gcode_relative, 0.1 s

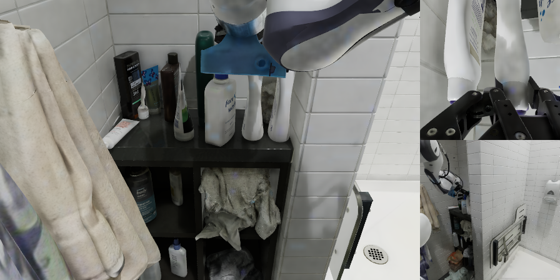R 751 237 327, 68 -40 -61, 49 87 -2, 32. Camera 135 471 522, 83 -18 -53, -22 -98 -1

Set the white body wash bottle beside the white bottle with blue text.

G91 G1 X-0.2 Y0.3 Z-3.0 A0.1 B0.0 C-0.1 S0.0
